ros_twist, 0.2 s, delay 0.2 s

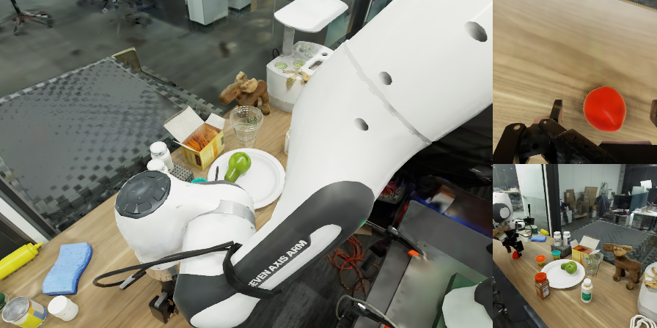R 503 344 30, -1 0 -100, -27 96 0, 82. Camera 285 415 644, 42 -51 -75, -77 -64 0

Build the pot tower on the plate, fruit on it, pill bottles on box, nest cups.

twist: {linear: {x: 0.000, y: 0.000, z: 0.000}, angular: {x: 0.00, y: 0.00, z: 0.00}}
gripper: {position: 0.082}
